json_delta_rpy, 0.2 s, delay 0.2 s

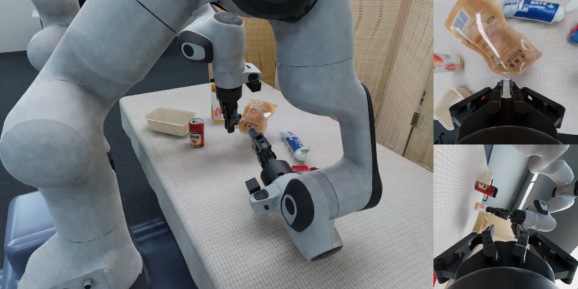R 415 -102 135, 6 96 26, -38 -22 90, 55. L 423 65 102, 11 17 -98, -6 -98 -17, 15. Camera 40 -707 526, 35 79 -50, 91 -40 0

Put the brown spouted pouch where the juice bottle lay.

{"right": {"position": {"x": 0.0, "y": 0.0, "z": -0.3}}, "left": {"position": {"x": -4.2, "y": 1.3, "z": 7.5}, "rotation": {"roll": 2.3, "pitch": -0.2, "yaw": -8.1}, "grip": 0.00}}
